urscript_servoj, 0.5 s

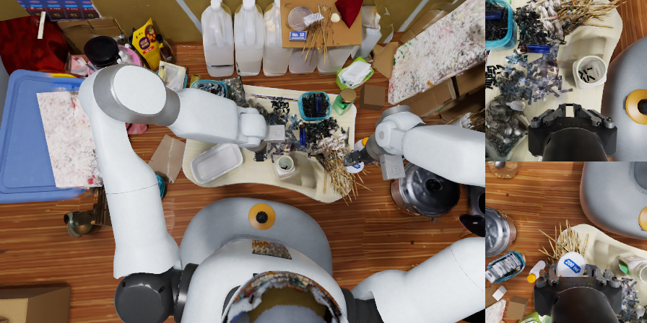R joints -106 -66 36 113 -30 32 -7, 382 -263 168, 0 0 -100, -25 97 0, 56. L joints 134 75 -66 -105 -94 27 6, 398 16 74, 4 -21 -98, -99 -14 -1, 15. Camera 112 54 1128, 23 3 -97, 13 -99 0
servoj([-1.8517, -1.1544, 0.6241, 1.9710, -0.5154, 0.5584, -0.1192]) # right
rq_move(114) # right
servoj([2.3373, 1.3042, -1.1563, -1.8243, -1.6372, 0.4789, 0.1046]) # left
rq_move(218) # left

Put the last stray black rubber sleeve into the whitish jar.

rq_move(216) # right
servoj([2.2714, 1.2990, -1.1798, -1.8596, -1.6721, 0.5105, 0.1257]) # left
rq_move(226) # left
